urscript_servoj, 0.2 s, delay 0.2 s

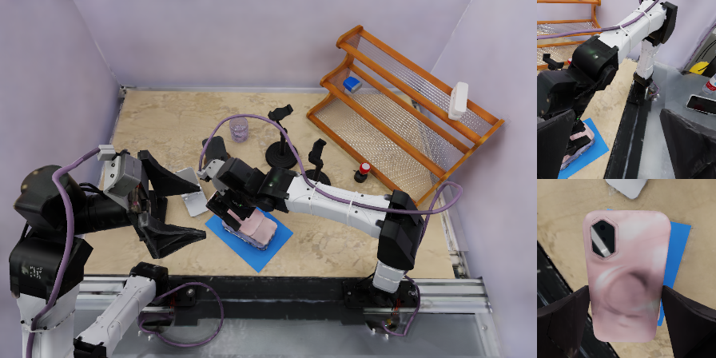R joints 65 102 88 -40 2 5, 190 95 155, 27 51 -82, 86 -51 -4, 75. L joints -13 40 83 -49 64 -5, 65 130 448, 22 -97 -7, -95 -23 19, 89. Camera -152 11 957, 48 -1 -88, 0 -100 1
servoj([1.1291, 1.7833, 1.5303, -0.6939, 0.0393, 0.0853]) # right
rq_move(41) # right
servoj([-0.2207, 0.6932, 1.4428, -0.8565, 1.1228, -0.0874]) # left
rq_move(0) # left

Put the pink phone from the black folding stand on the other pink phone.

servoj([1.1014, 1.8404, 1.4674, -0.7502, 0.0377, 0.0586]) # right
rq_move(75) # right
servoj([-0.2226, 0.6933, 1.4428, -0.8566, 1.1213, -0.0874]) # left
rq_move(1) # left
